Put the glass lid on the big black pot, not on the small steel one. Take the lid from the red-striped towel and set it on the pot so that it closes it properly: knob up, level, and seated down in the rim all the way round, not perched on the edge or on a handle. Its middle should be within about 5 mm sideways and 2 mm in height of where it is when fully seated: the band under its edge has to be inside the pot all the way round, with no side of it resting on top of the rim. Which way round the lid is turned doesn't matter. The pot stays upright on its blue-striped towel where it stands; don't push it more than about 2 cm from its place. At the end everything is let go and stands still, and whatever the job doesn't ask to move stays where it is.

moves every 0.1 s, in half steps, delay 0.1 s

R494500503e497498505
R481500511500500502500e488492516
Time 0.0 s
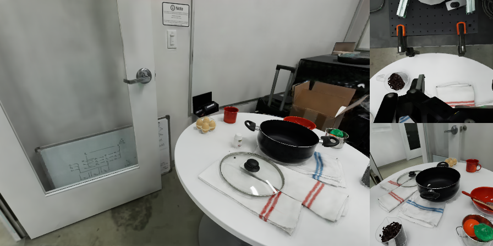C527 R645532326526595485417514446084e708426257

R460500527501498504500e475484536
R430500545501496508500e457474561
R402502562500496510500e435468591
R378510578498496510500e415466616
R359524593498496512500e394468640
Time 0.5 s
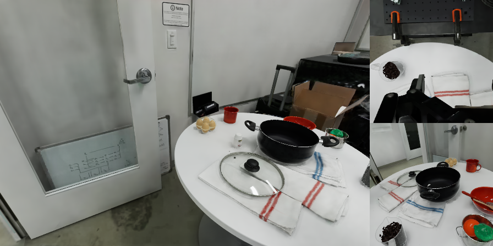C527 R635532333521597488418511444084e702424265

R342540605496498513500e375478659
R332560615498500510500e358494670
R325582624498500510500e345514676
R322604629500502510500e337536675
R326626630502502510500e332560670
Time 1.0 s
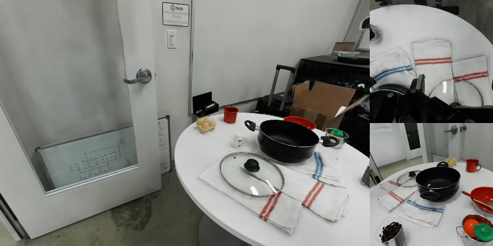C527 R606542352510599489419502442084e682423289

R332644627505504507500e332582658
R341658622507504507500e338602644
R354668614509502505500e346618627
R370672603511502504500e357630609
R387670594510502502500e372634591
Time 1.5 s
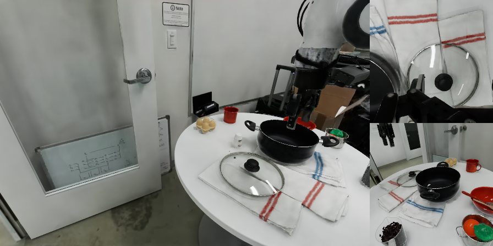C527 R579569371503600492418498443084e656437313

R403660582512502502500e390632574
R420644571512500502500e408624557
R434622559512500502500e426610542
R450596546510500500500e444590529
R465564536508500501500e460564516
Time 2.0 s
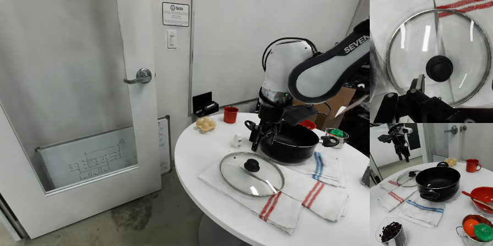C527 R567594380500600497418498443084e641455325

R476534528506500499500e477538508
R485512521
R490500516
R496498513
R498500510
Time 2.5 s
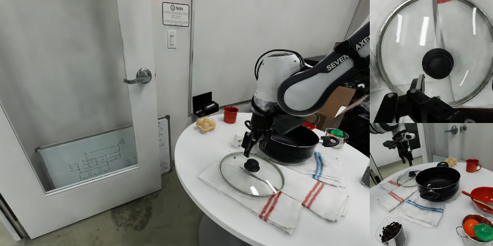C527 R563600383499600498418498442084e637462327

R499502508
R501502506
hold
hold
hold
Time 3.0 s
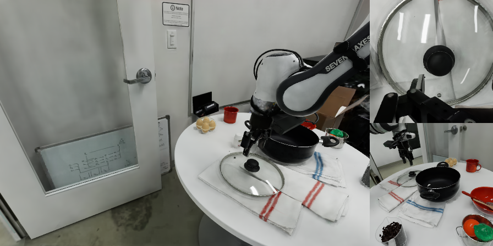C527 R563600384500600500418500442084e636463326

hold
hold
hold
R514518510
R525536518
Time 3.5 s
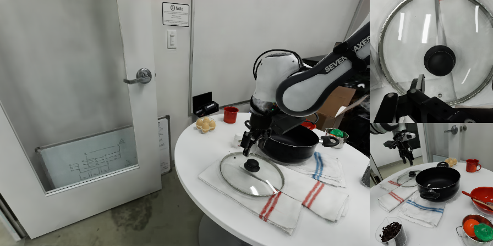C527 R563600385501600500418500442084e636463327

R525538520
R517546516
R504544514
R496542511503498506500
R493538509503496506500
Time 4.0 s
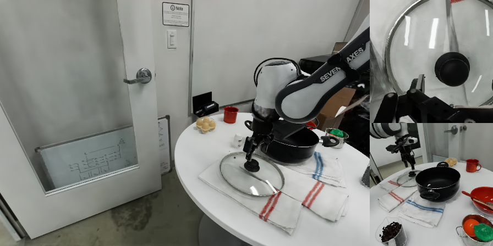C527 R568608386503600499417502444084e635467329

R493534509503496506500
R493526509503496506500
R491522509501498506500
R491520509501498506500
R491520509501498506500
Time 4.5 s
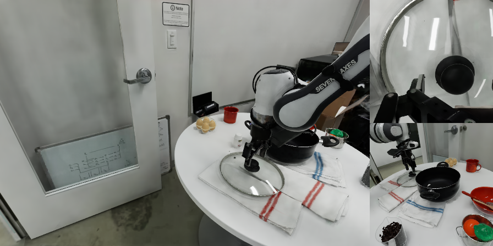C527 R568613386503600499417502444084e634471330

R493522507501498506500
R493516507501498508500
R493512507503498508500
R495506507501498508500
R495502507501498506500
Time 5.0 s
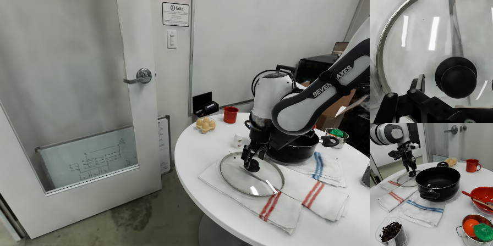C527 R568615387503600499417502444084e633472330

R495502507501498506500
R495502505501498506500
R496502503
hold
R497502496
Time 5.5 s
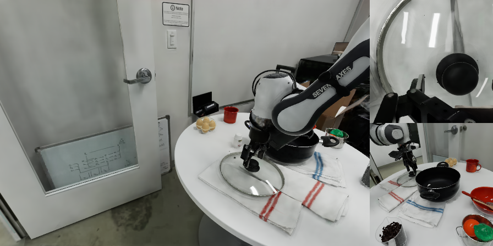C527 R567615388501600501418501443084e634473331

R499500494
R499498494
R499498494
R501498496
R501498496
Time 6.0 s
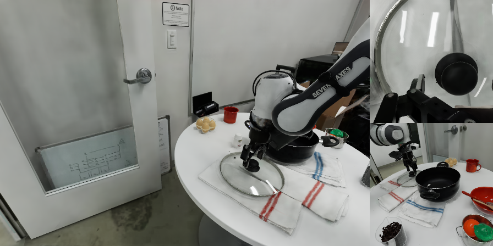C527 R567616388500600500418500443084e634473331

R502498498
hold
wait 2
R502498498500500500460
R502500498500500500460
R502500498500500500460
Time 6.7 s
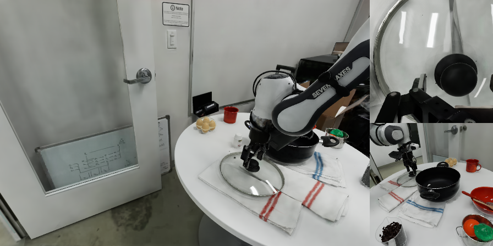C527 R567616387500600500418500443071e634473331

R500498498500500500465
R500498498500500500474
R500496498500500500484
R500496500500500500490
R500494500500500500490
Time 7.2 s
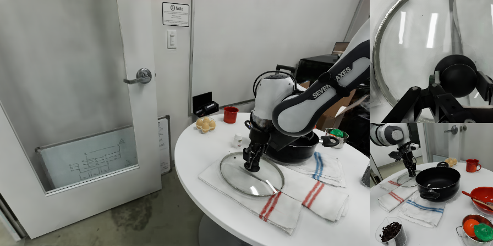C527 R567616387500600500418500443046e634472331

R500482500500500498490
R500470498
R500440498
R498410498
R497372496497500496490
R501348494
R507332495
R513326494
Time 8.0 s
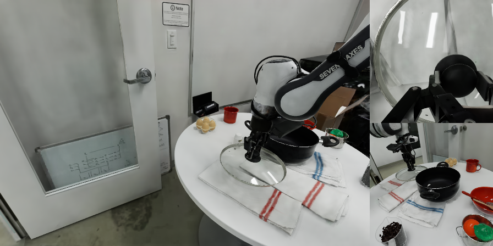C527 R565599388500600500418500443046e638463328

R545348513495500497490
R576370533495500495490
R596410548495500495490
R604440555
R597460554
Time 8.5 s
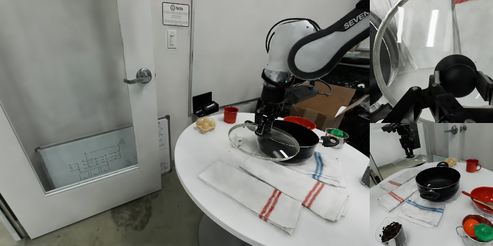C527 R574580393501600498418500443046e646451325

R591474549
R582478548
R581478550
R579478554
R578480557500500498490
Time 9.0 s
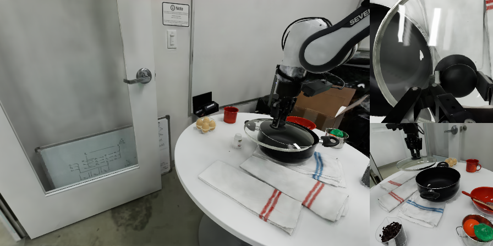C527 R593579404502600496418500443046e653448329

R578482559
R576486559
R576490557
R569494556
R549492545
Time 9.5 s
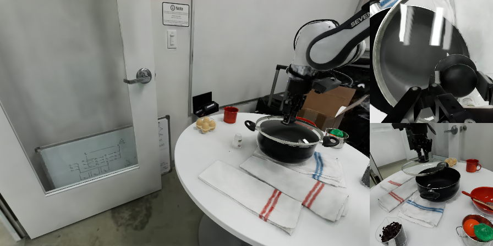C527 R607580412503600496418500443046e658448332

R539496541
R530498538
R526500536
R524500537
R520498537
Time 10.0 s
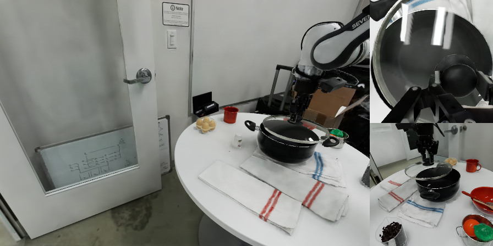C527 R616581417503600495418500442046e661448334

R516498536
R511496535
R509496535
R509496535
R507494535
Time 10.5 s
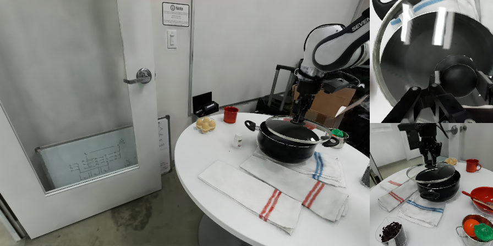C527 R620582419503600495418500442046e662449335

R503494534
R499492531
R496490529
R494490529
R494490529
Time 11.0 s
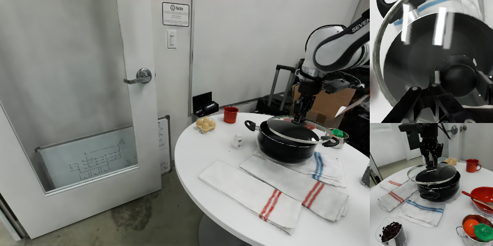C527 R621583420503600495418500442046e662449336

R494490529
R494492525
R495496517
R497500509
hold
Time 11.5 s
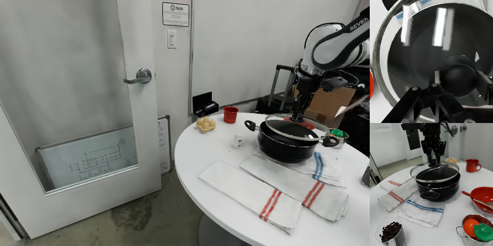C527 R620581423502600497418500443046e662449337

hold
R501498494
R501496494
R501496494
R501496496
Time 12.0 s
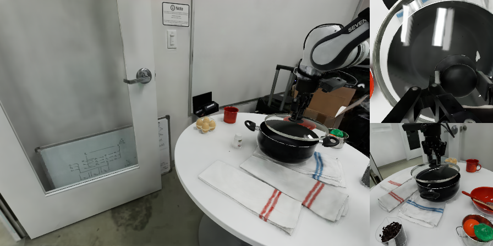C527 R620582424503600497418501443046e662450337

R501496496
R501496496
R502496498
R502496498
R500496498
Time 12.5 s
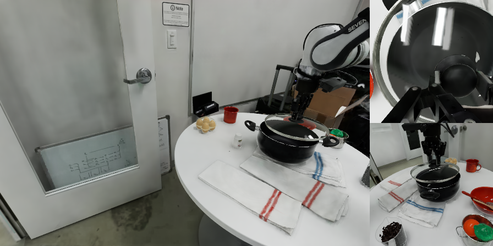C527 R620582423503600496418500443046e661451337

R498502500
R496508503
R497514505
R495520507
R493526509
R492532513
R490534516
R488534516
R488534516
R488534516
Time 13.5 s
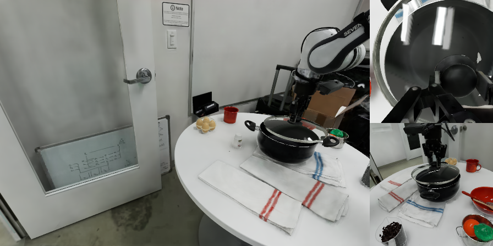C527 R620586424504600496418500442046e660453339

R489532518
R487530518
R487526520
R485524521
R485522521
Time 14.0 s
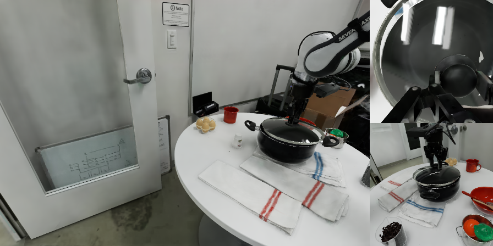C527 R619588426504600496418501442046e659455340

R487520518
R490522514503502504490
R493524509505502505490
R497526505507500507490
R498528502509500507490
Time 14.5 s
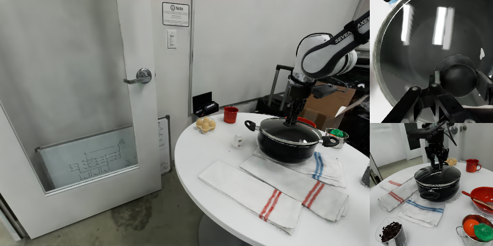C527 R618590427503600496418500443046e659457341

R500526500509500507490
R500522498507500505490
R500516498505500505490
R498514500
R498512500
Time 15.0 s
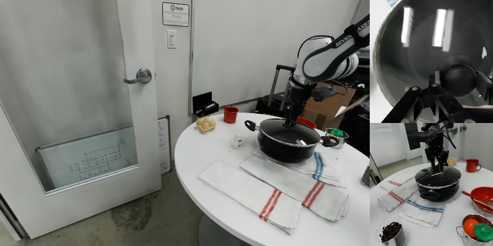C527 R618591427502600498418501443046e659457341

R498512500
R498510500
R500508500
R500504500
hold
